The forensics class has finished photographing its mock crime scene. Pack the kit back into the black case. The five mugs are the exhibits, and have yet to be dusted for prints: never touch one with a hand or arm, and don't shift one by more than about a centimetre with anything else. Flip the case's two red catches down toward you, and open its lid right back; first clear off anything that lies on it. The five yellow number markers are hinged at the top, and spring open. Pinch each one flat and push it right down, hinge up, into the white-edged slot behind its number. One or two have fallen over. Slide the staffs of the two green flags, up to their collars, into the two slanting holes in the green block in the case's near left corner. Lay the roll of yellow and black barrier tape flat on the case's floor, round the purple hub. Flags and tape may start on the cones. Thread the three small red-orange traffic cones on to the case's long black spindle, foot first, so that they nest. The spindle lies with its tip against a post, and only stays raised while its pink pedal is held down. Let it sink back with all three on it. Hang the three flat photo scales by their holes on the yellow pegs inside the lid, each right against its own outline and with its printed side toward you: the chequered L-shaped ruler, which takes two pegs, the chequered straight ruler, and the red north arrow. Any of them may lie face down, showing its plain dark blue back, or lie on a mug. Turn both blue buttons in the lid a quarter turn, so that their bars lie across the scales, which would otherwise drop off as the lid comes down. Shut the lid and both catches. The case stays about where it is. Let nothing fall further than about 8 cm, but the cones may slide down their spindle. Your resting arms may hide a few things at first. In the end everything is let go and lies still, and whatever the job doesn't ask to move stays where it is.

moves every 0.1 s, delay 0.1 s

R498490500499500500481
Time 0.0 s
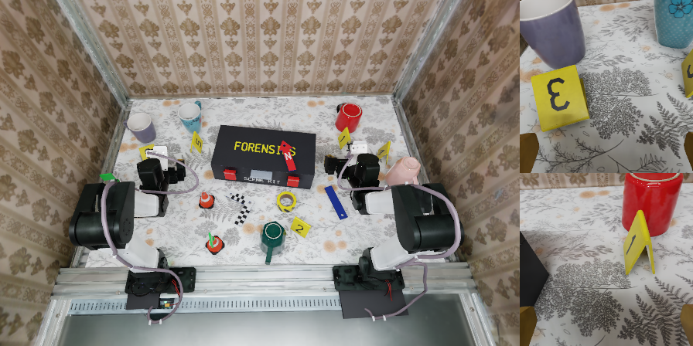C560 R571706391493543590600505505093 L415710389483544588598512513093

R495481499498499501481
R493469500497499501478
R490457503499499501487
R486458503496498502493
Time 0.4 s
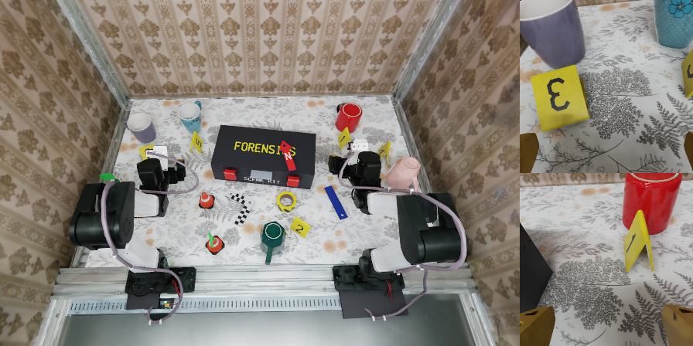C560 R570700391493544589600505506063 L415710389483544588598512513093

R484467499492498502500
R481477495488498502500
R478482493485498502500
R473485491483498501500
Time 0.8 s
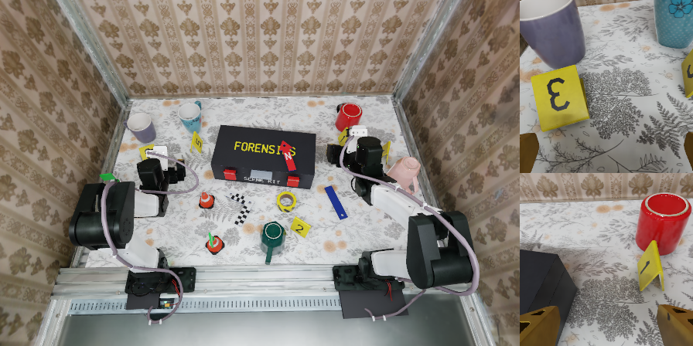C560 R563690391488550586599508510062 L415710389483544588598512513093

R471486491482499501500
R468489489481499500500
R467495488478499500500
R465503487475499498500
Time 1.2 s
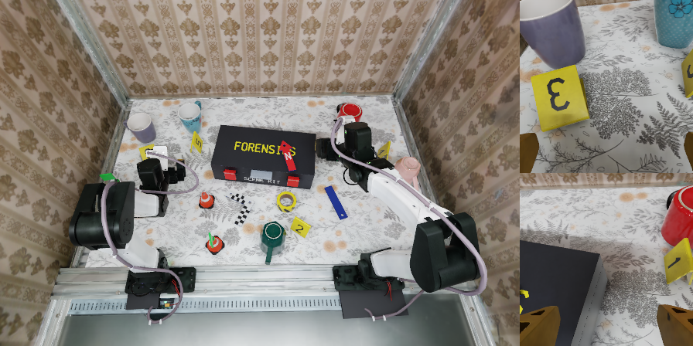C560 R551684390483562577598511513062 L415710389483544588598512513093

R464508486474499496500
R463508484474499493500
R464507483475500492500
R479505485481501493500
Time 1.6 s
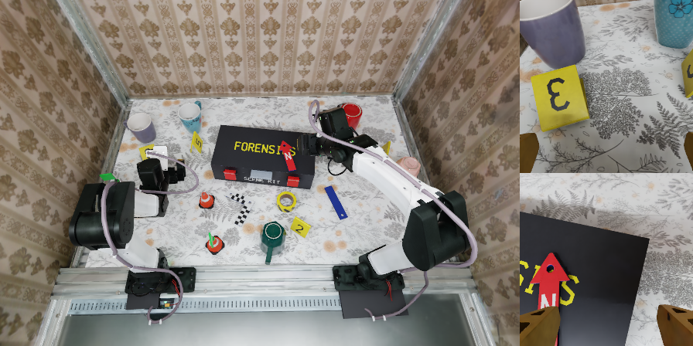C560 R536684388481578560598511516062 L415710389483544588598512513093

R484505485482502492500
R488505485484502492500
R483502488485501492500
R487503488488500493500
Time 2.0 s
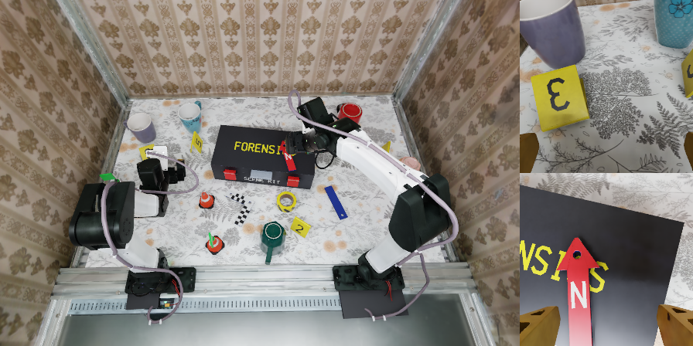C560 R529684386485586549598508516062 L415710389483544588598512513093

R492502489489501493492
R495501490491502493492
R494499492492501493500
R494499492493501494500
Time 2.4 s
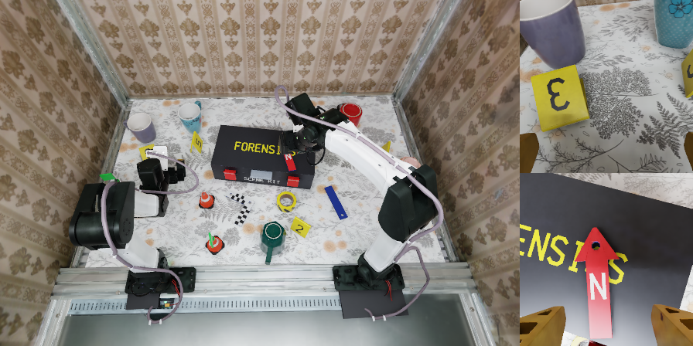C560 R525684385487590542598506516055 L415710389483544588598512513093

R495500493493501494500
R496500493493501494487
R496500493494500494487
R498499493494500494493
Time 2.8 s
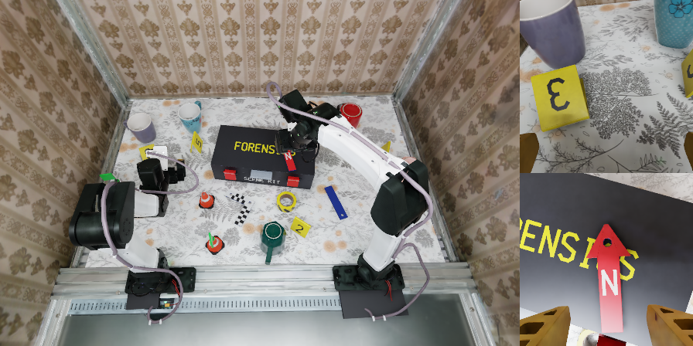C560 R522683384489592538598505517042 L415710389483544588598512513093

R500500493495501494500
R502501494496501495500
R503503494497501496500
R503503495497501496500
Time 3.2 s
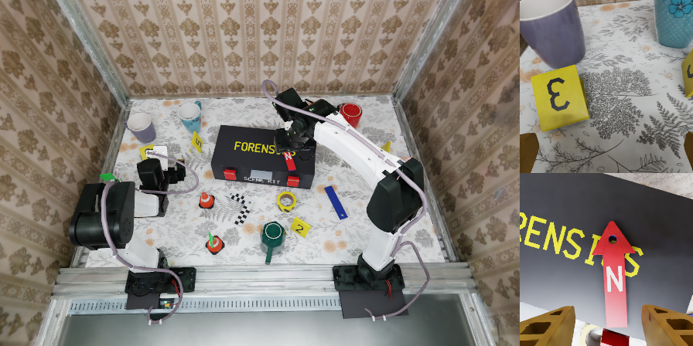C560 R521682383490593536598504517042 L415710389483544588598512513093

R503502496498501496500
R503502496498501496500
R502502497498500497500
R501501498
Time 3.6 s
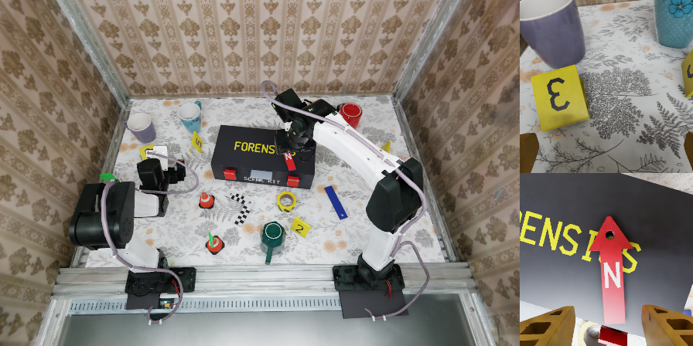C560 R522683383493593535599501516042 L415710389483544588598512513093

hold
hold
hold
hold
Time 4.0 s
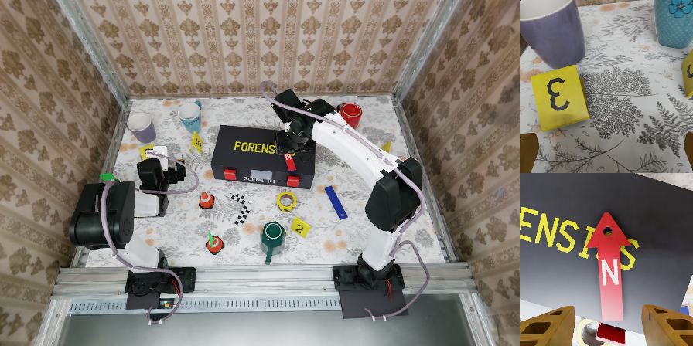C560 R522683382494594534599500516042 L415710389483544588598512513093

hold
R499511506
R499521511501498500500
R499529515501497500500
R500533517501496501500
R499531516502496501500
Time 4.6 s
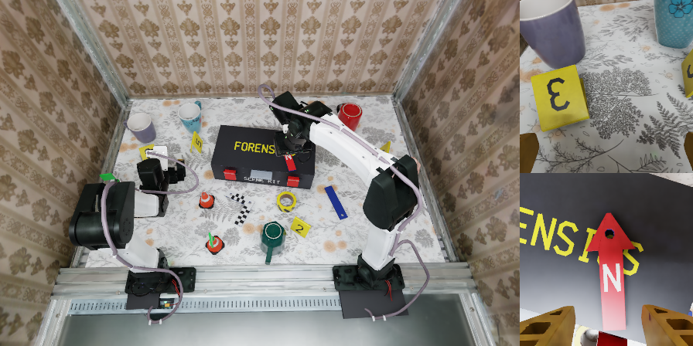C560 R521688384495594533598499518042 L415710389483544588598512513093

R499521514502497502500
R498517513502497503500
R498515512502497503500
R499517510501498503500
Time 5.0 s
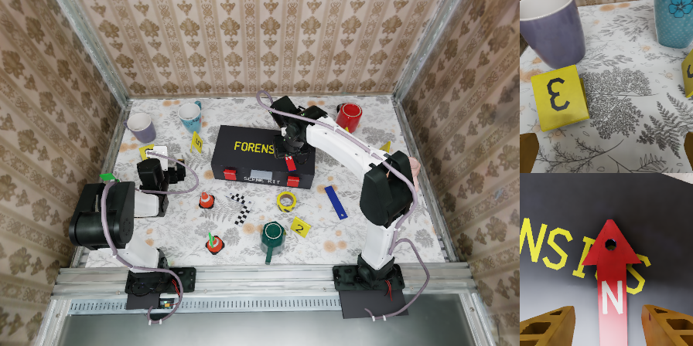C560 R521692387494594535598499519042 L415710389483544588598512513093

R500519508
R500517507
R499516506500498502500
R499516506501498502500
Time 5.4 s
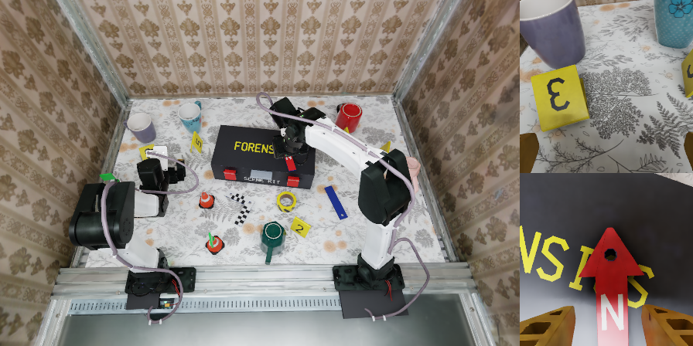C560 R521695388494594535598499519042 L415710389483544588598512513093

R500517506
R500515505
R500512505
R501510504
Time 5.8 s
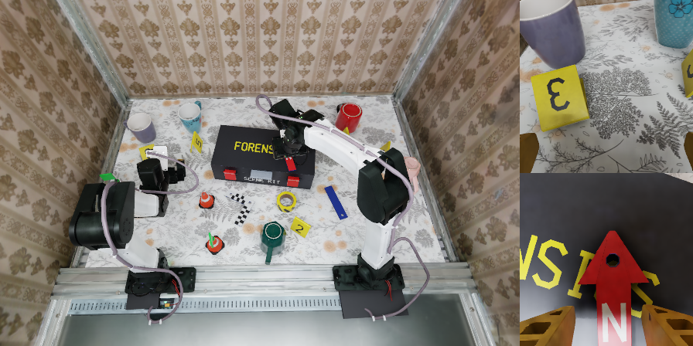C560 R520697389494593535598499520042 L415710389483544588598512513093

R501509503
R502509502
R502509502
R501507502
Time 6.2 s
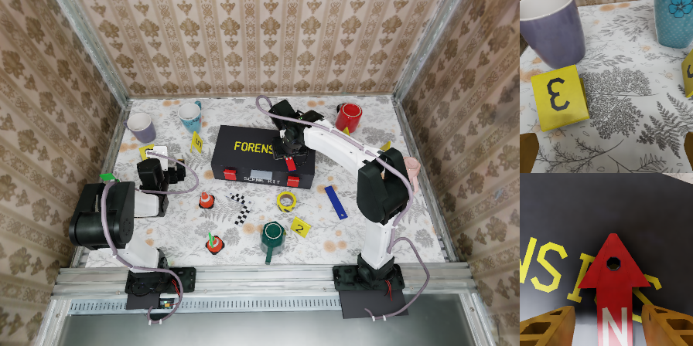C560 R521699389494593535598499520042 L415710389483544588598512513093

R499503502
R498500502
hold
hold
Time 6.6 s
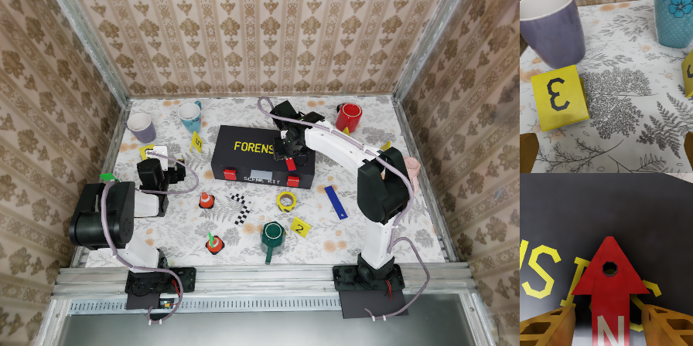C560 R521699390492593536598500521042 L415710389483544588598512513093

hold
hold
hold
R501501499499500500473
R501500499499500500473
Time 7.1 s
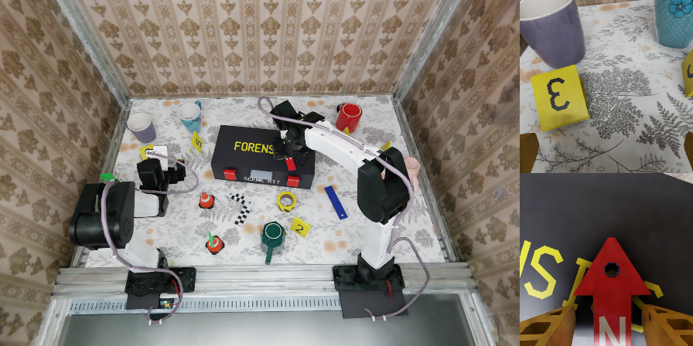C560 R521699390492593536598500521029 L415710389483544588598512513093

R501500499499500500486
R501500499499500500492
R501500499499500500492
R501500499499500500492
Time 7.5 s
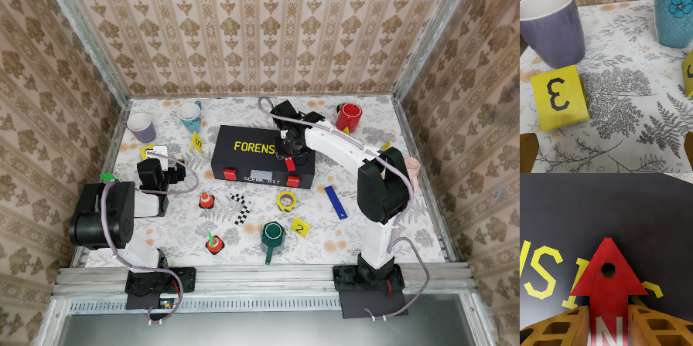C560 R521699390492593535598501521023 L415710389483544588598512513093

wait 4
R501489499
R501478499
R502468498
R501461499
R507466495
R514474490500501499490
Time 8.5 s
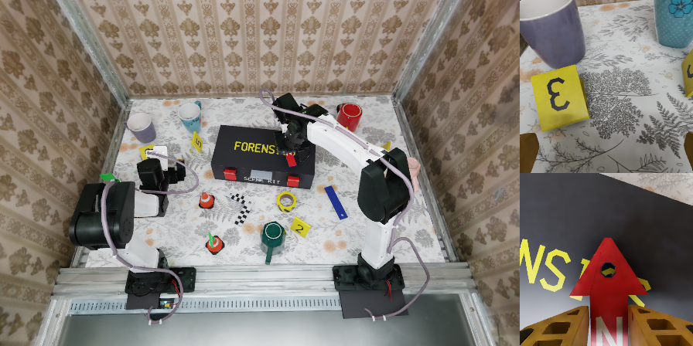C560 R521692390491593535598501521023 L415710389483544588598512513093

R527481484500502499490
R536479480501503499490
R531479481502502500490
R532480482503502500490
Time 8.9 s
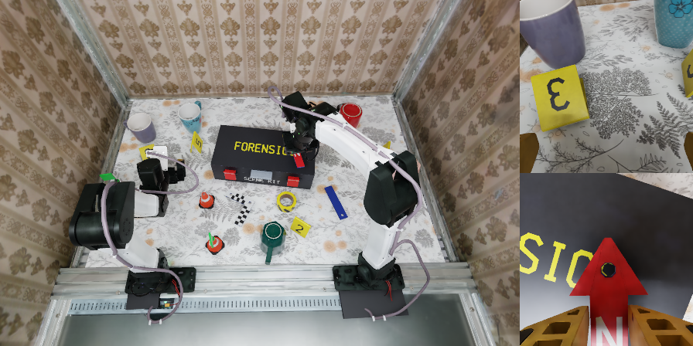C560 R531690387495594533599500517023 L415710389483544588598512513093

R533484480502502500490
R539488477
R528486485503501501490
R528488488504501501490
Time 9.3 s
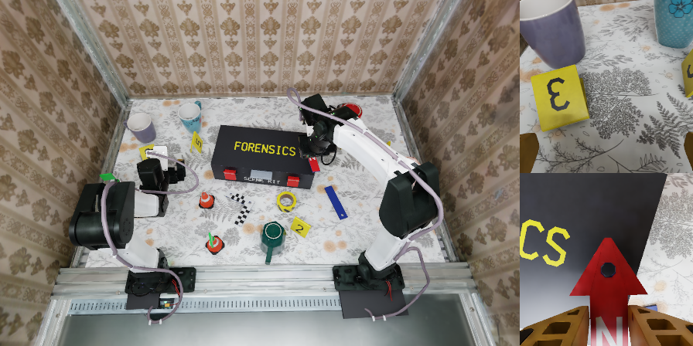C560 R543690382497595532599499513023 L415710389483544588598512513093

R529493489504501501490
R534497489503501501490
R537498497505502501490
R534500504507501502490
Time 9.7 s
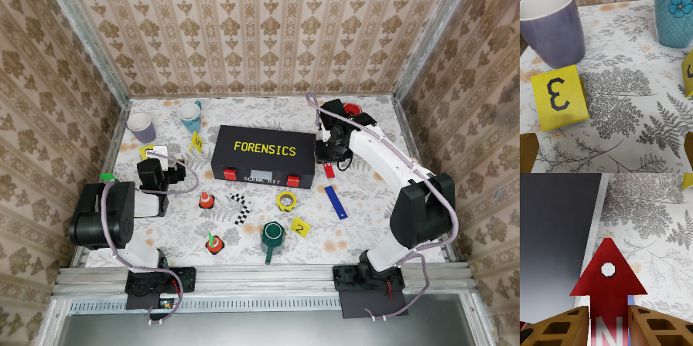C560 R554692378499596529600499509023 L415710389483544588598512513093

R530503506508501501490
R528508511508500501490
R526510516508500501490
R526511520509500501490
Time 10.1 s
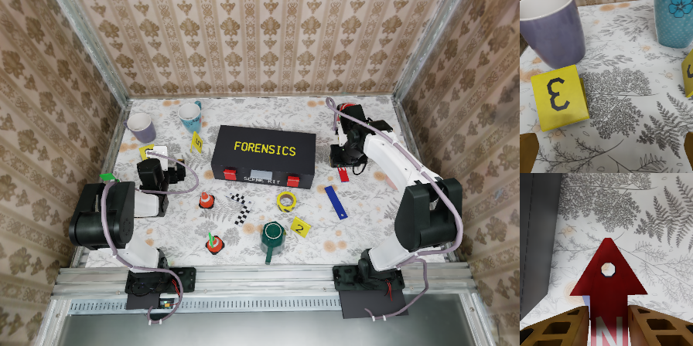C560 R566699378500596528600499505023 L415710389483544588598512513093

R517506518508499501490
R515512519507499501490
R517518521506499500490
R523526523505500500490
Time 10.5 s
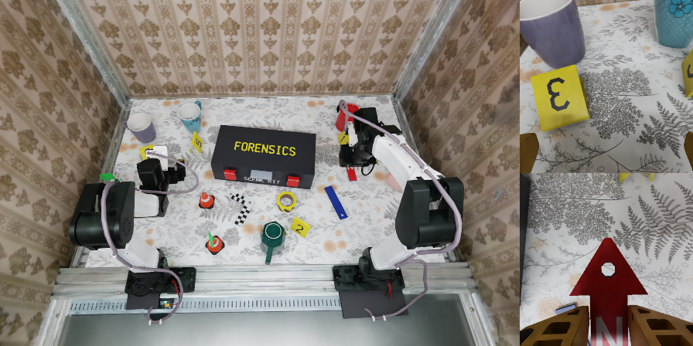C560 R573703382500595532600500503023 L415710389483544588598512513093

R525529523505501500490
R522527524506500500490
R514519521506499500490
R507516518507498500490
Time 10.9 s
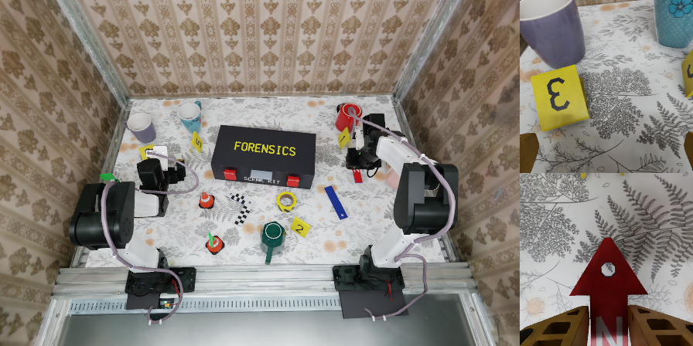C560 R582714385501595530600500499023 L415710389483544588598512513093

R502515515506498500490
R500515512505498500490
R500512510505499500490
R500509509505499500490
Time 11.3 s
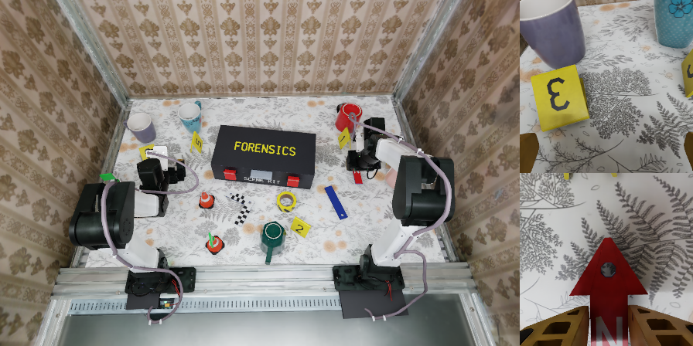C560 R583720387500595532600500500023 L415710389483544588598512513093

R499507509505499500490
R499507509504499500490
R498508507504500500490
R498505506503500500490
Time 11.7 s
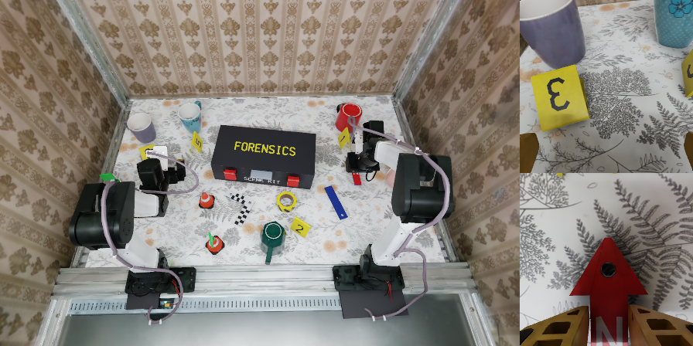C560 R583723388500594533600500500023 L415710389483544588598512513093

R498505506503500500490
R499506507503500500490
R498505506503500500490
R498503505503500500490
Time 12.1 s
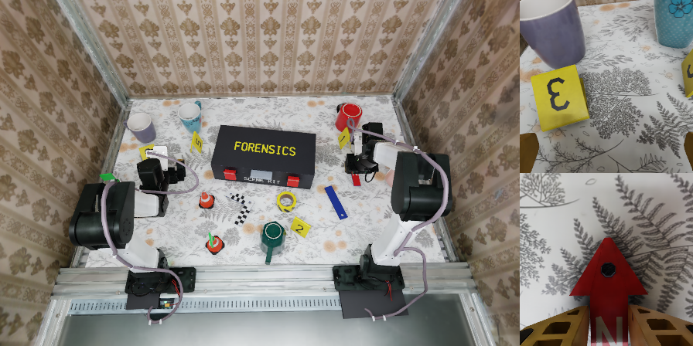C560 R583724388500594534600500500023 L415710389483544588598512513093

R498502503
R498502502
R498502502
R498502502
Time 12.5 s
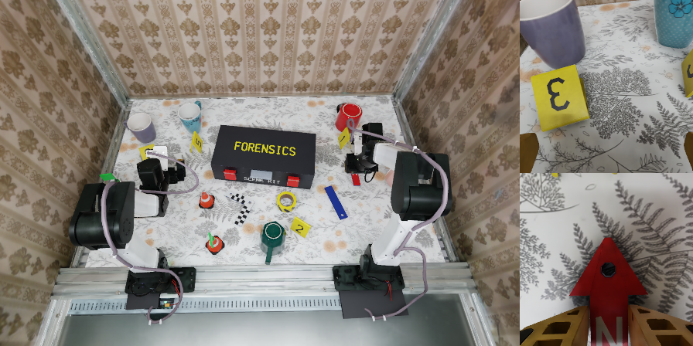C560 R583724389500594535600499500023 L415710389483544588598512513093

R498502501
R498501501
hold
hold
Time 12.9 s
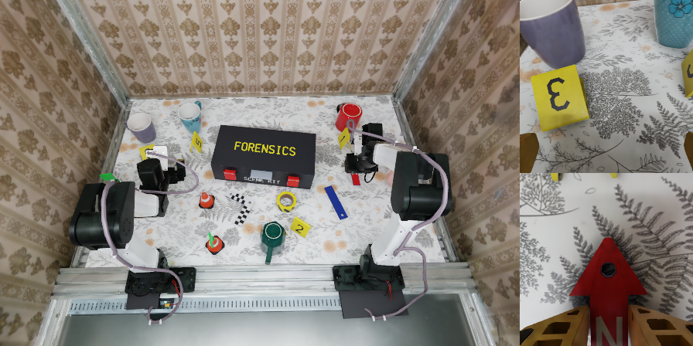C560 R584725389500593536600499500023 L415710389483544588598512513093

hold
R500501499500500500519 L507495501498501499484
R500501499500500500519 L514489501496502497484
R500501500500500500514 L520481503495503496473
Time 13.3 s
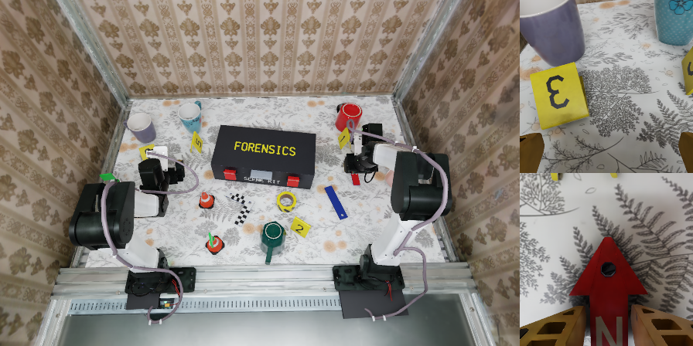C560 R584725390501593536600499500040 L416712387484548586599512512078

L525470507496503495481
R500490495 L526468507495503494470
R500480491 L526474503492502494479
R498467487 L526477500489502494488
